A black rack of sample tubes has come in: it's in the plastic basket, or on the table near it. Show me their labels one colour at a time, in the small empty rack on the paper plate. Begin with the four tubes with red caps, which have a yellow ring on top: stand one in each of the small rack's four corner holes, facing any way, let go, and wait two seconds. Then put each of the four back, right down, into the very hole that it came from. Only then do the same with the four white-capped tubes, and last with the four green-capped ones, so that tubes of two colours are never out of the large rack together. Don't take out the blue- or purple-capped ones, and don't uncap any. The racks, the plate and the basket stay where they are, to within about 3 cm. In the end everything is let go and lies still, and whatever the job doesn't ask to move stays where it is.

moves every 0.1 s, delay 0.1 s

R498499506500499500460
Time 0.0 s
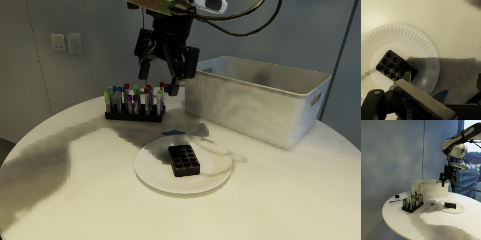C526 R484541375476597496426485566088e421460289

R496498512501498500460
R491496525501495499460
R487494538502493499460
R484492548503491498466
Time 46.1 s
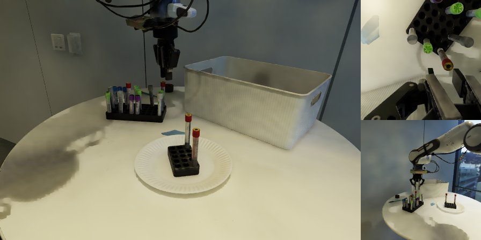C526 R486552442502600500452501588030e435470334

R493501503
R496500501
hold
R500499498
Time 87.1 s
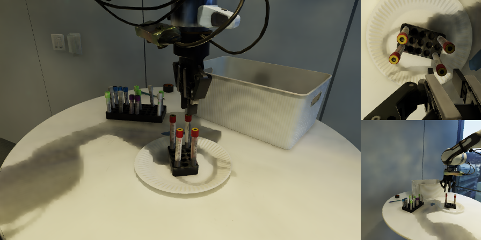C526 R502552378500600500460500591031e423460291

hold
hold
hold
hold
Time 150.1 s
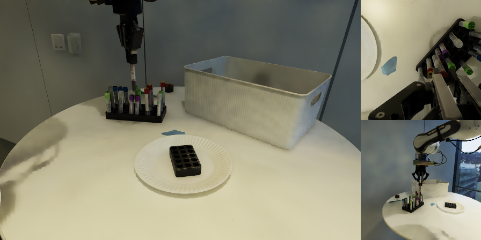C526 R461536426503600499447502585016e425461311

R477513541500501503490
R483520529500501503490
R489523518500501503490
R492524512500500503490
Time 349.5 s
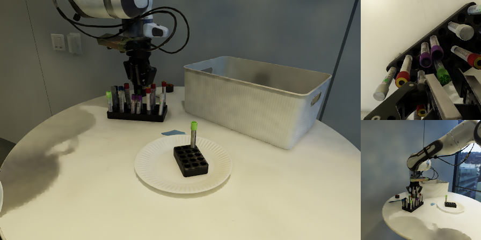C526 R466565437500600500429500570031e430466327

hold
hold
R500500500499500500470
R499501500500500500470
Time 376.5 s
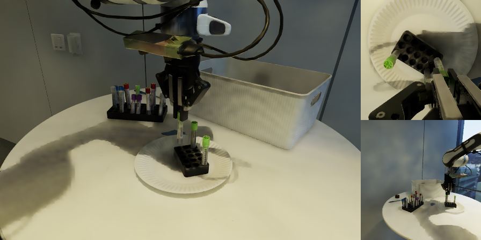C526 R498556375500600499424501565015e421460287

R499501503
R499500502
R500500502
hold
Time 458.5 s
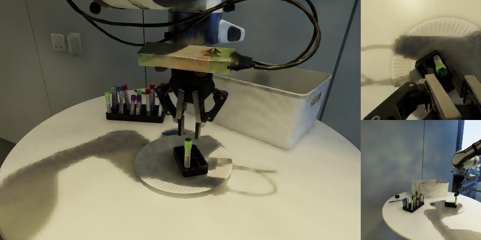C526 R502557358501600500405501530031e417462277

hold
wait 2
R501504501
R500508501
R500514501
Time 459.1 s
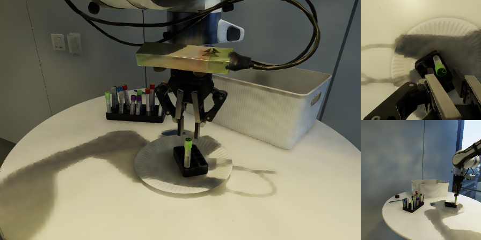C526 R502557358501600500405501530031e417463277

R500518501
R501519501
R502518501
R503513501
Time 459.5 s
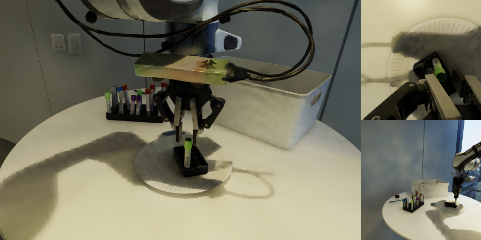C526 R501562358501600501405501530031e417462277

R503508501
R503504501
R503503501
R503502501
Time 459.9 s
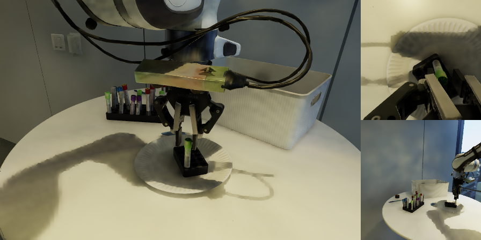C526 R501563358501600501405501530031e418462278

R503502501
R503502501499500501470
R503502501499500501470
R503500501499500500473
R503499502500500500484
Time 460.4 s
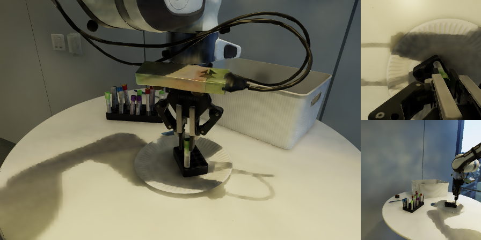C526 R501564358500600500405500530016e418462278

R502498502500499500485
R501499501500499500485
R500499501500499500485
hold
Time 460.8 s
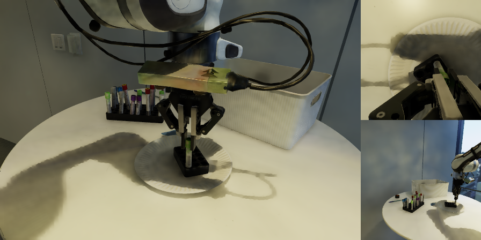C526 R502564358501600500405501531015e419462279

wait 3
R494493498499499501490
R491487496
R490483496
R491480496
R491476496
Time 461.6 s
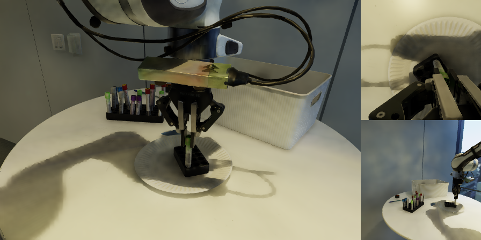C526 R502562358500600499405501530015e418462278

R492474496
R489470502
R486466508
R481467520
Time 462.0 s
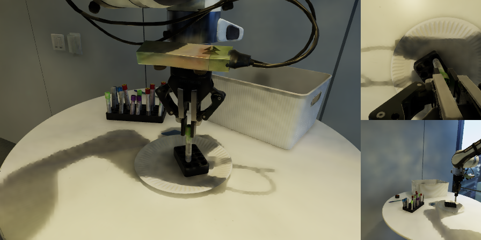C526 R501556359501600499404501529015e417462277

R476469530
R474473534499503502490
R473477538499503502490
R474481539498503503490
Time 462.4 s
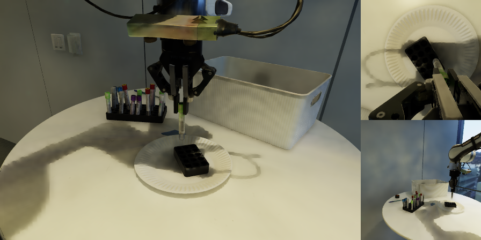C526 R496546368502600500404502528015e418462278

R475483541498503503490
R480489531498503503490
R481490532498504503490
R480490534498504503490
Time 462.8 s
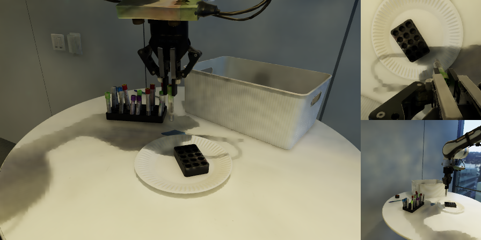C526 R491542378502600500404502527015e419461282

R477488539498504503490
R480490532498503503490
R480491534498503503490
R480492536499503503490
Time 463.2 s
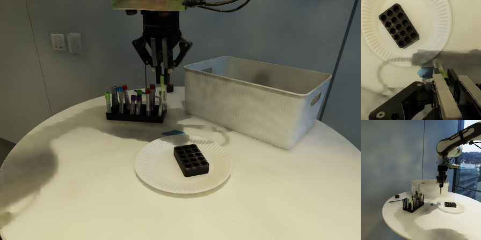C526 R486539390502600500404502528015e421460289

R479491541499503503490
R482493532499503502490
R482494534498503502490
R481495536498504503490
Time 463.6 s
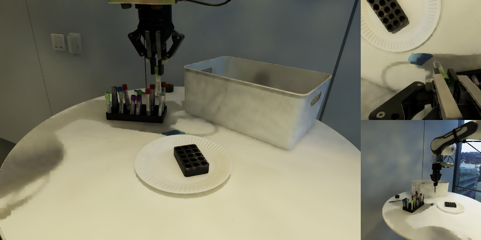C526 R483537399503600501404502528015e423460294

R479494541499504503490
R482496533499503503490
R481497534498503503490
R479498536498503503490
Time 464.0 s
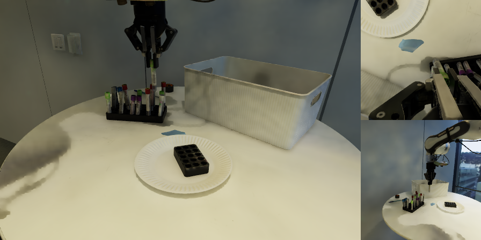C526 R478535411503600501404502528015e425460302

R477497541498503503490
R480498533498503503490
R479501534498503503490
R479503536498504503490
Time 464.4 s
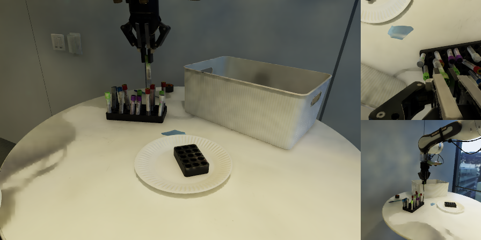C526 R474535422503600501404502528015e426461310

R476504540498504503490
R479504532498503503490
R480511532498503503490
R480517532498503503490
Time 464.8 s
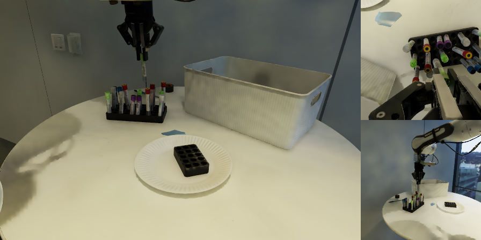C526 R469536433503600501404503528015e427463318

R479523535498503503490
R483519528499503503490
R486524523500503503490
R490526517500504503490
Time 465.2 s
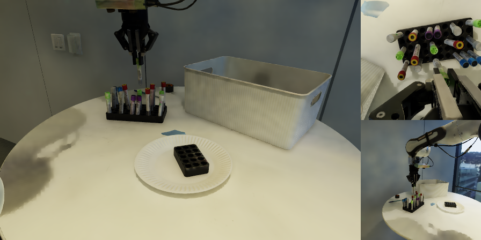C526 R465542440503600499404503528015e428465326

R492527513500504503490
R491525511501503503490
R491522509501503502490
R491516506501503502490
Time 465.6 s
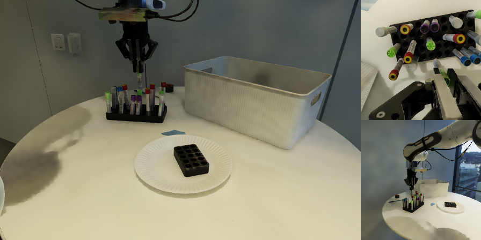C526 R464549444502600499404502529015e429467330

R491514502501503502490
R492513499501503502490
R493513498501503502490
R493513497500503502490
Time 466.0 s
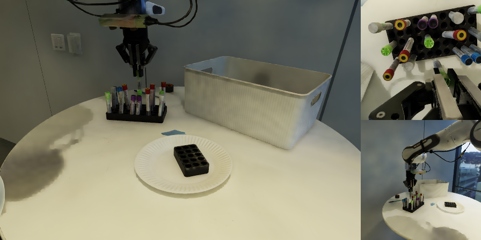C526 R464552445502600499404502528015e429467331

R493514497500503502490
R493514498501503502490
R493512498501503502490
R493509498501503502490
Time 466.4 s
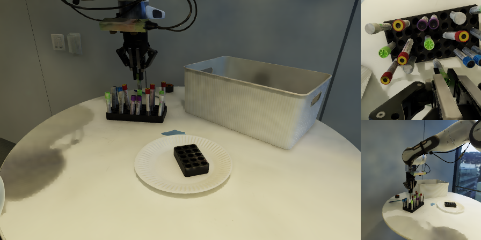C526 R464555445502600499404502528015e430468332

R493506497500503502490
R493504497501503502490
R493504497501503502490
R494503497501503502490
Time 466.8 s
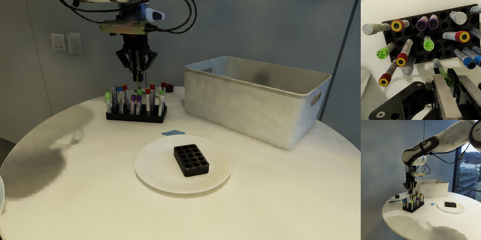C526 R463556445502600499404502529015e430468332

R496501497
R498499497
R500497497
R501497497
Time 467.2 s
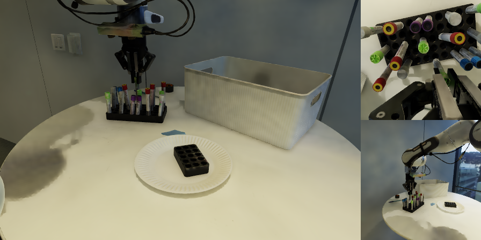C526 R462557445500600500405501531015e429467332

R501497497
R500499498
hold
hold
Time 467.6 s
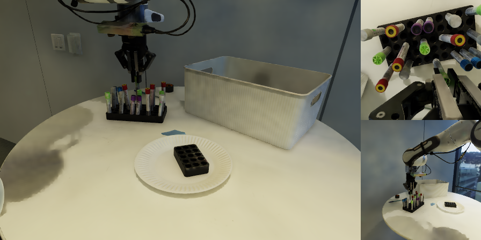C526 R462556444500600500405500532015e429467331

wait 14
R500503500
R500505500
R499507499
R499510499
R499512499
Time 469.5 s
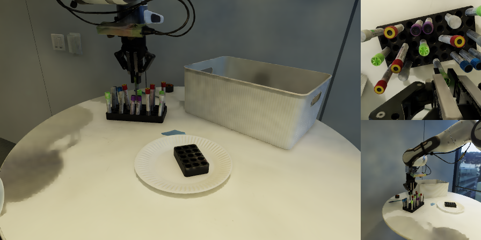C526 R462557444500600500405500532015e429467331

R499511499
R499508499
R499505500
R500503500
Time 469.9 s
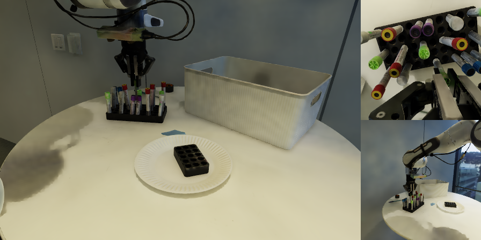C526 R462560444500600500405500531015e429467331

R500502500
R500502500
hold
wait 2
R500503500
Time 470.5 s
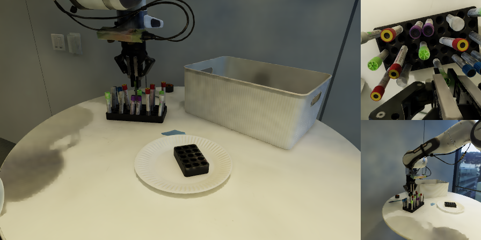C526 R462560444500600500405500531015e429467331

R500506500
R500507500
R500508500
R500509500
R500507500
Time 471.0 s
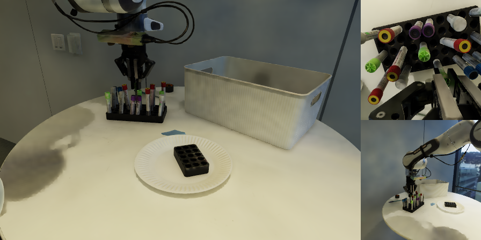C526 R462563444500600500405500531015e430467331

R500506500
R500505500
R500503500
hold
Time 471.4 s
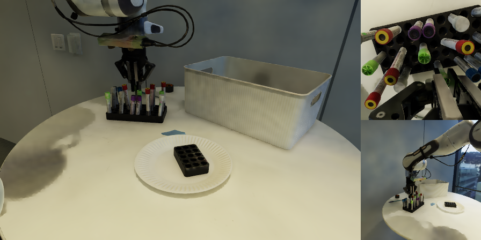C526 R462565444500600500405500531015e430468332

hold
hold
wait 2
R500500500500500500516
R500500500500500500516
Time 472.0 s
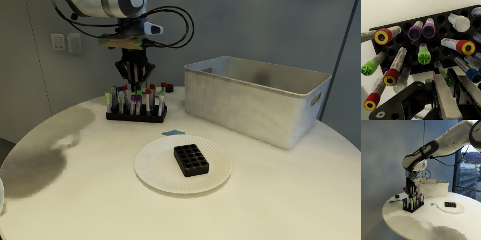C526 R462565444500600500405500531015e430468332

R500500500500500500516
R500500500500500500507
hold
hold
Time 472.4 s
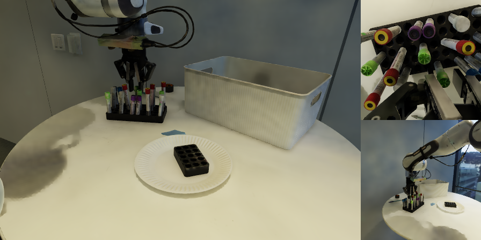C526 R462565444500600500405500531031e430468332

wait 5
R499493498499500500500
R499486497498500501500
R499478497
R499471496
R499464496
R498460495498499501500
R497451495498498501500
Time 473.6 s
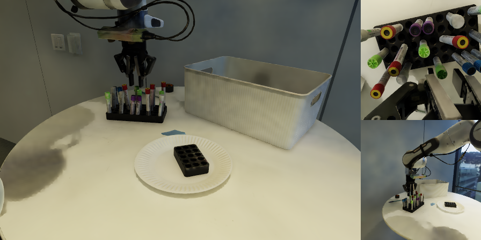C526 R462558445500600500405500531031e429467331

R496445496498496501500
R494439498499493500530
R492437500500491500530
R489438500499489500527
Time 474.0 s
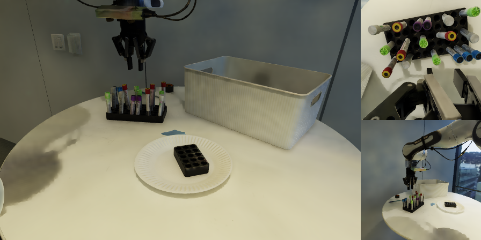C526 R461542445500600501404500527043e429466329

R488441500498487500518
R489452499498487500508
R491463499498488500500
R494478498498492500500
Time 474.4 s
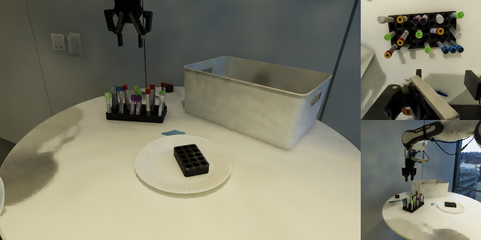C526 R458527446501600502401500515061e428466328

R497488498497495500500
R498494497497497500500
R499497498497498500500
R499497498497499500500
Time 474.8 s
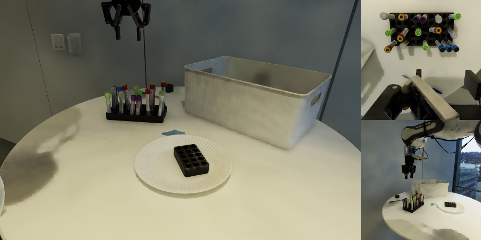C526 R458525446500600502401500511061e428466329

R499497498
R499498499
R500498501
hold
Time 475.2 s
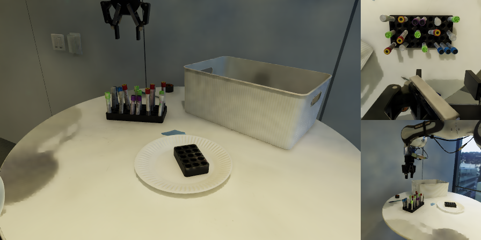C526 R457524445500600500401500511061e428466329

hold
hold
hold
hold
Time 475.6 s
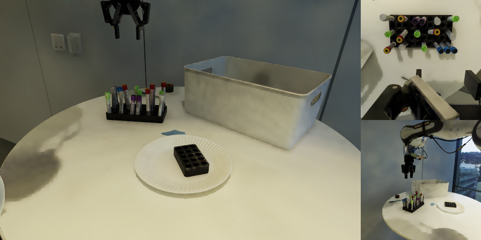C526 R457524446500600500401500511061e428467330

R501500498
hold
hold
hold
hold
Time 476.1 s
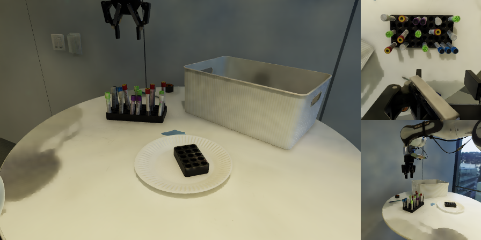C526 R457524445500600499401500511061e428467330

hold
hold
hold
hold
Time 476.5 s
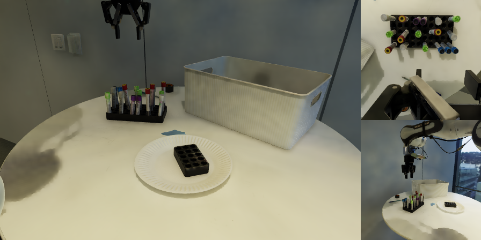C526 R457524445500600499401500511061e428467330

hold
hold
hold
hold
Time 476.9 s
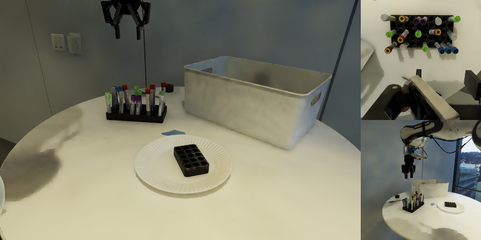C526 R457524445500600499401500511061e428467330

hold
hold
hold
hold
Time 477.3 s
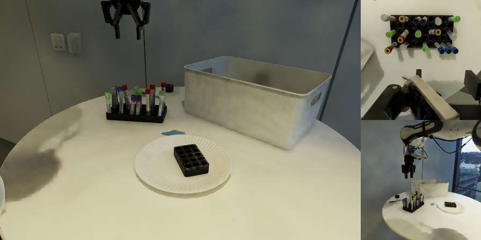C526 R457524445500600499401500511061e428467330

done
